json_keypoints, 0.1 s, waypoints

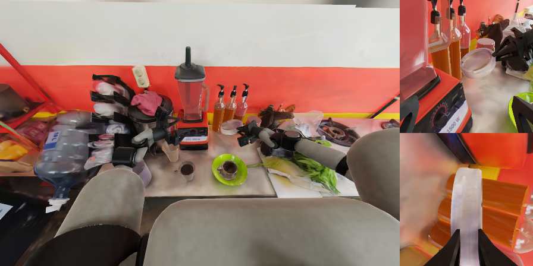R 558 -163 156, 68 55 -49, 37 33 87, 17. L 480 129 261, 56 -82 -12, -82 -57 0, 89. Base. Camera 66 60 636, 70 -1 -71, -1 -100 1
{"right": {"points": [477.1, -229.2, 214.8, 551.5, -169.4, 139.8, 565.0, -157.4, 171.7]}, "left": {"points": [412.9, 226.9, 275.4, 435.3, 97.9, 261.0, 525.2, 159.5, 260.9]}, "base": [0.0, 0.0, 0.000]}

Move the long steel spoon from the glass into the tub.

{"right": {"points": [479.9, -211.2, 186.0, 554.8, -146.7, 117.1, 562.2, -140.0, 134.4]}, "left": {"points": [412.5, 225.5, 275.3, 436.1, 96.3, 261.8, 526.1, 159.5, 262.0]}, "base": [0.0, 0.0, -0.001]}
